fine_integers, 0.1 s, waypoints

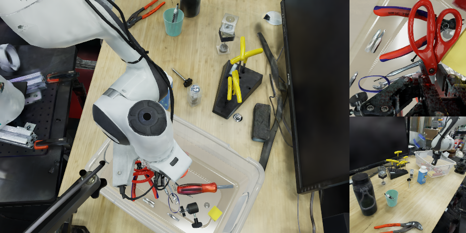R 491 -243 36, 1 0 -100, 0 100 0, 19. Camera 517 -466 815, 3 45 -89, 100 -6 0
49102,-24286,3556,33,31280,-76,1924

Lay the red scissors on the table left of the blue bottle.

48666,-23723,6687,7,31384,-79,0
